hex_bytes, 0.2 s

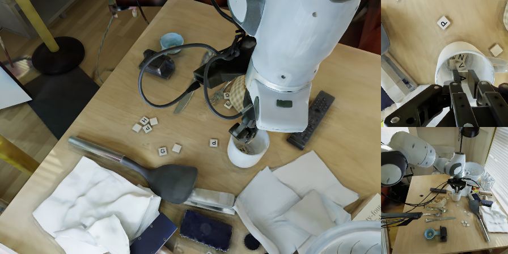R 121 481 240, -3 100 -1, 75 3 66, 17. Camera 596, 0 88 47, 100 0 0

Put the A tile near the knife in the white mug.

80A8058707EF7FB816FF6
